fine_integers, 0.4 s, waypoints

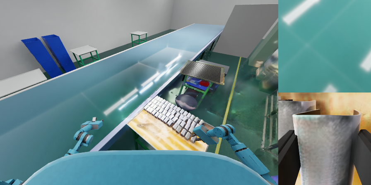R 387 -454 58, 21 23 -95, -65 -69 -31, 36. L 534 417 96, 74 1 -68, 1 -100 0, 72. Base. Camera 58 0 905, 73 2 -68, 0 -100 -3
38661,-45356,5767,-26412,10419,-1651,3574,53431,41742,9595,-28719,-227,-12648,7200,0,0,0

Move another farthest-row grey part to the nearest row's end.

38793,-45267,5127,-26413,10412,-1650,3211,53438,41754,9602,-28704,-228,-12637,7200,0,0,0
